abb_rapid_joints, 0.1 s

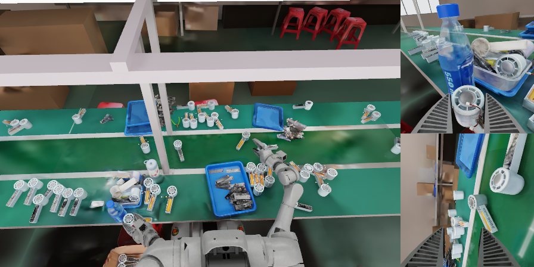R joints -65 -8 28 -106 117 -40 -54, 663 -301 153, 88 29 -38, -36 -12 -93, 64. L joints 139 -7 1 -150 -10 14 44, 241 451 56, 57 70 -43, 74 -67 -10, 60. Camera -121 78 1242, 63 -2 -78, -2 -100 1
T_ROB_R: MoveAbsJ [-65.2,-8.0,28.0,-106.3,116.9,-39.7,-54.2], vmax, fine, tool0;
T_ROB_R: g_MoveTo 64.0;
T_ROB_L: MoveAbsJ [138.5,-6.5,1.3,-150.3,-9.7,14.1,44.2], vmax, fine, tool0;
T_ROB_L: g_MoveTo 60.0;

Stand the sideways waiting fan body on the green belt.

T_ROB_R: g_MoveTo 65.4;
T_ROB_L: MoveAbsJ [139.4,-6.5,1.9,-152.2,-9.4,15.1,44.6], vmax, fine, tool0;
T_ROB_L: g_MoveTo 50.7;
